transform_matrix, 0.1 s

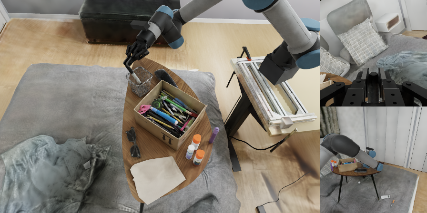R 849 -161 184, 83 46 -31, 37 -87 -33, 12. Camera 1004 483 783, -24 -51 -82, -90 43 0
matrix: 0.419 0.365 0.831 0.849 -0.161 -0.871 0.464 -0.161 0.893 -0.329 -0.306 0.184; gripper: 0.012

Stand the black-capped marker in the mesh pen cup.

matrix: 0.354 0.448 0.821 0.849 -0.111 -0.852 0.512 -0.163 0.929 -0.272 -0.252 0.164; gripper: 0.000
